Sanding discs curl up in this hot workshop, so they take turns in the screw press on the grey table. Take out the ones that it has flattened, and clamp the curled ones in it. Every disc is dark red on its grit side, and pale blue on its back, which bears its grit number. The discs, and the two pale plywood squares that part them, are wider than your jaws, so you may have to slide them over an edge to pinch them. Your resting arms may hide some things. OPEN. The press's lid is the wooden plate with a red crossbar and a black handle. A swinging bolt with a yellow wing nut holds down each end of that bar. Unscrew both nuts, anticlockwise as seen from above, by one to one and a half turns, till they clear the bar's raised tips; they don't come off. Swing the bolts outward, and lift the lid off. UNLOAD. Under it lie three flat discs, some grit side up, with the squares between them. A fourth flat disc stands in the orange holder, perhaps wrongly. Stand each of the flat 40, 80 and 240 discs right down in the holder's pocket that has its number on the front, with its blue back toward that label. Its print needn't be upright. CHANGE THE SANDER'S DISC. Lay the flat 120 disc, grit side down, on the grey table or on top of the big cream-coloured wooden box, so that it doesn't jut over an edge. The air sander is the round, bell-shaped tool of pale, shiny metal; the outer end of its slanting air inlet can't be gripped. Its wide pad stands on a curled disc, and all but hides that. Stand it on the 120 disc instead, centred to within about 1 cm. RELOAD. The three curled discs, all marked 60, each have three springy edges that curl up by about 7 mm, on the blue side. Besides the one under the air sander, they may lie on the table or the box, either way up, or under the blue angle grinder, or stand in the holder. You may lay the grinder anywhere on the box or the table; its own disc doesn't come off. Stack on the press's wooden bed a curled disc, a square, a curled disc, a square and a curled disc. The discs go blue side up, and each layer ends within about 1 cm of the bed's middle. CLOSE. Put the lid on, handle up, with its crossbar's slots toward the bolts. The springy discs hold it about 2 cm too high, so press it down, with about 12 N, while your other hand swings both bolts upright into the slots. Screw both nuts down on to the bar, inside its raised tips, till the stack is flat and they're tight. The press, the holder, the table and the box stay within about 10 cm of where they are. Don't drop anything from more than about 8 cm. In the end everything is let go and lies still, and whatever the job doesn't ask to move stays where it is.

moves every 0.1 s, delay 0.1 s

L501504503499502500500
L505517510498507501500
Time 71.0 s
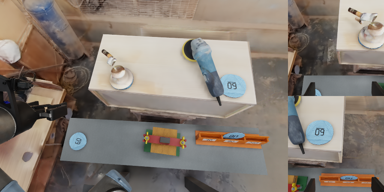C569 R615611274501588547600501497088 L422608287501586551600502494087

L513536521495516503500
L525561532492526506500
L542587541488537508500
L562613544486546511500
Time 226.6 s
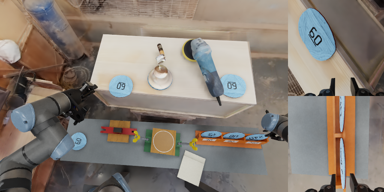C569 R668728276498598481507519598026 L433658322535571561439566457028

L516519498506498486500
L525526494509497478500
L534527487512497471500
L541523480514497466500
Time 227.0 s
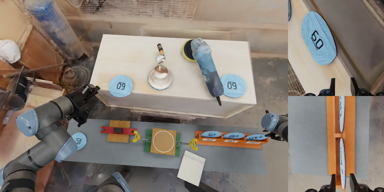C569 R668728276498598481507519598026 L437662322541565565447574459028

L544514473514497466500
L542506471513498469500
L534500475511498475500
L523498482507499483500
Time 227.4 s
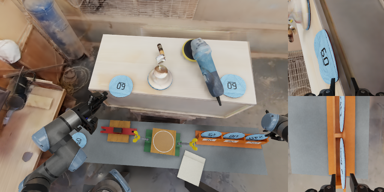C569 R668728276498598481507519598026 L446666317554544572470590467028

L514498489504500490500
L507498494502500495500
L503499497
hold
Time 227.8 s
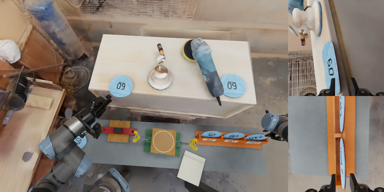C569 R668728276498598481507519598026 L451666313558534574481594472028

hold
hold
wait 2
L503500505
L506501509
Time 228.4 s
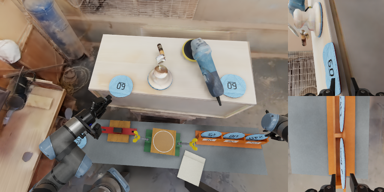C569 R668728276498598481507519598026 L451666313558534574481594472028

L509501512
L511500514
L510500512
L510500512
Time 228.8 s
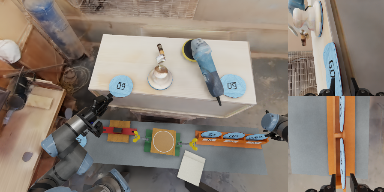C569 R668728276498598481507519598026 L453666315558534574481594472028

L509500512
L507500510
L506500508
L504500505
